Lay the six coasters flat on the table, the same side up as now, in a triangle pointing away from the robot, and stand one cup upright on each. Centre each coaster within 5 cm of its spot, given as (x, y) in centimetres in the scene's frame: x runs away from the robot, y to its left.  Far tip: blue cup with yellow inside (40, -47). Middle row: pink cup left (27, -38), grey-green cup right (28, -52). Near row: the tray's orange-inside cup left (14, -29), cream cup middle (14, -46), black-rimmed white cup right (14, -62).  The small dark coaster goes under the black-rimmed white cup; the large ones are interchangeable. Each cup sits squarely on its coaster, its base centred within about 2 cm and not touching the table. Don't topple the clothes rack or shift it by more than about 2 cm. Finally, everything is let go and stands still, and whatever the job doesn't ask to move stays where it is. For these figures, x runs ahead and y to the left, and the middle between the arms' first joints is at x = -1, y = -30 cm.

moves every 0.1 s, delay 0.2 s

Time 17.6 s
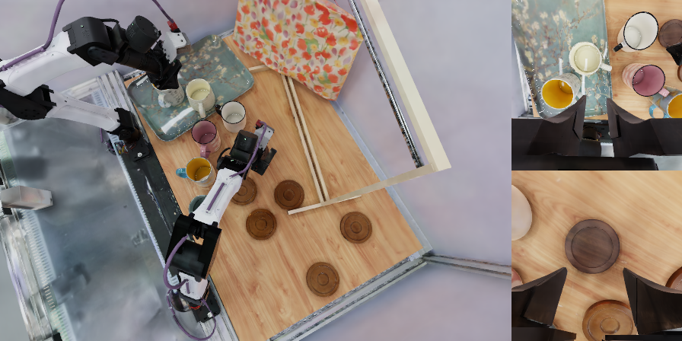C577 R501726318530581551585502447089 L440675361550582528548501412035

R496511498
R497504499
hold
hold
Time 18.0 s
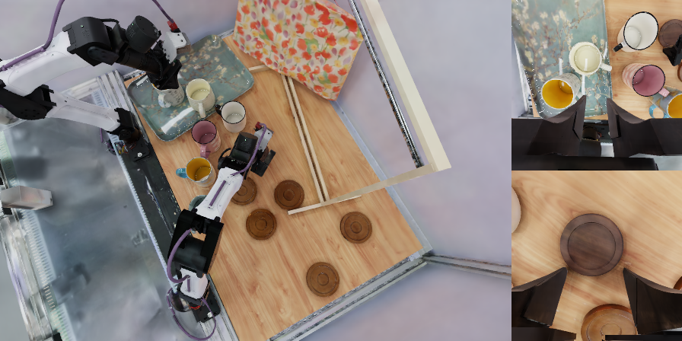C577 R500731317529583548585501447089 L440675361550582528548501412035

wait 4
R501501502
R502504504
R503504506
R504504507
R504504508
R504504509
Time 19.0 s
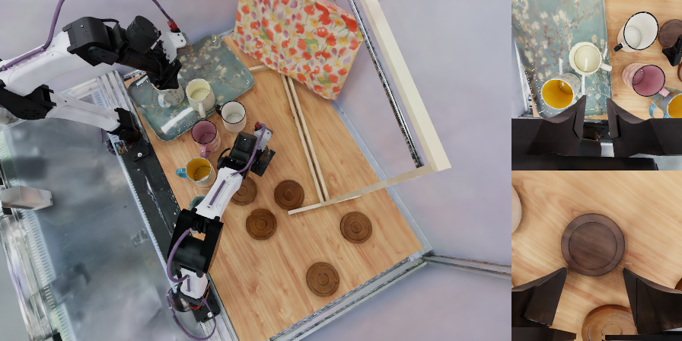C577 R500731318529582549585501447089 L440675361550582528548501412035

R505503510
R505503510
R504503508
R502503505
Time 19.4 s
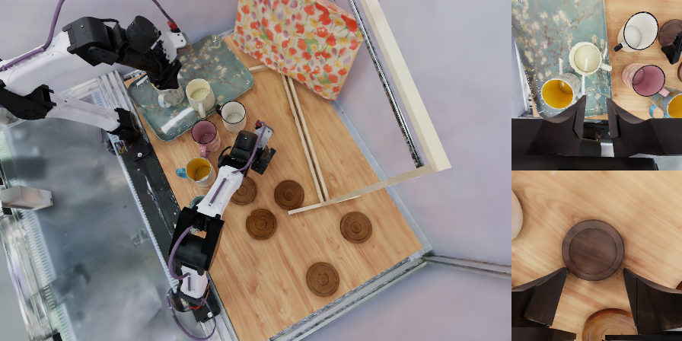C577 R501731320530582549585500447089 L440675361550582528548501412035

R501503502
R501503501
R501503501
R501504501
